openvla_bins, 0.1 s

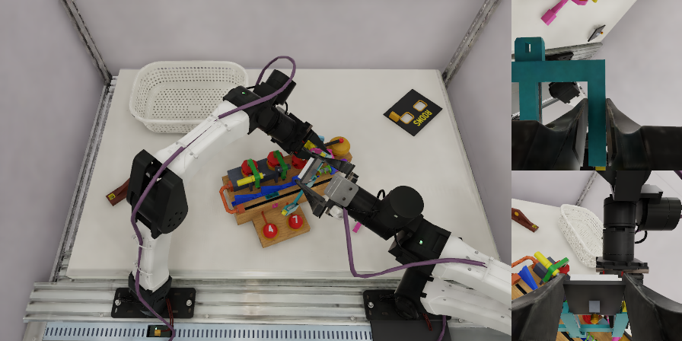R 105 -1 757, -81 -55 20, 53 -84 -15, 62. L 151 -38 867, 73 37 57, 56 -80 -20, 18. Camera 958, -1 -50 -86

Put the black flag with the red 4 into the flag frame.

129 128 130 128 129 128 136 128 128 127 128 129 128 12
